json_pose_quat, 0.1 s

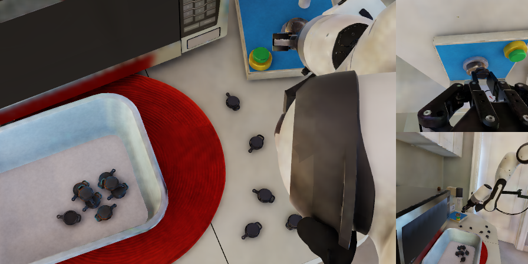R 708 -274 92, 61 -18 -78, 29 96 1, 22. Camera 162 90 954, 45 -14 -88, -31 -95 0
{"arm": {"position": [0.708, -0.274, 0.092], "rotation": [0.332, 0.142, 0.931, -0.044], "gripper": 0.022}}

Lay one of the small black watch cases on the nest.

{"arm": {"position": [0.744, -0.285, 0.082], "rotation": [0.339, 0.107, 0.934, -0.040], "gripper": 0.011}}
